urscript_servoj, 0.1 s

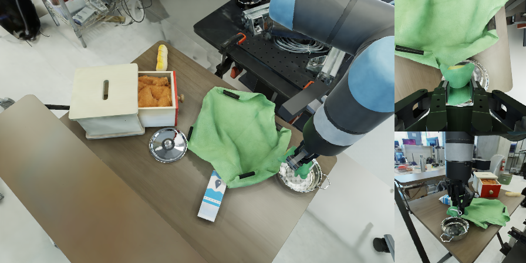R joints -167 -65 109 -134 -90 109, 516 255 92, -1 0 -100, -99 11 1, 30. Camera 808 245 598, -31 -33 -89, -74 67 0
servoj([-2.9180, -1.1342, 1.9031, -2.3322, -1.5722, 1.9035])
rq_move(166)

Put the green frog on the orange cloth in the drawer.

servoj([-3.0814, -1.2199, 1.8710, -2.2206, -1.5683, 1.4597])
rq_move(255)
